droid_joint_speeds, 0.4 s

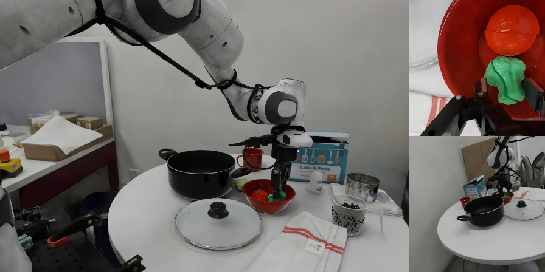R joints -4 60 -7 -75 4 127 67, 696 -117 53, -12 -1 -99, 97 23 -12, 47. Camera 13 -484 440, 68 69 -26, 71 -70 0

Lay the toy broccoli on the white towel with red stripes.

[0.00, 0.00, 0.00, 0.00, 0.00, 0.00, 0.00, 0.46]
